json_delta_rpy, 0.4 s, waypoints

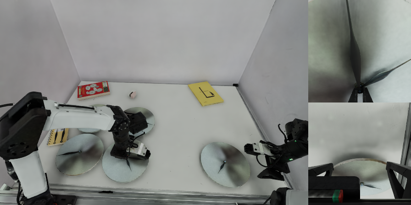R 172 -406 65, 7 34 -94, -97 23 1, 96. L 192 148 47, 0 3 -100, -98 20 1, 9. Camera -148 9 691, 73 3 -69, 5 -100 1

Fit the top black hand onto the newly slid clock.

{"right": {"position": {"x": 0.1, "y": -0.2, "z": 0.0}}, "left": {"position": {"x": -0.8, "y": -0.9, "z": -0.1}, "rotation": {"roll": -1.3, "pitch": 0.4, "yaw": 0.5}, "grip": 0.00}}
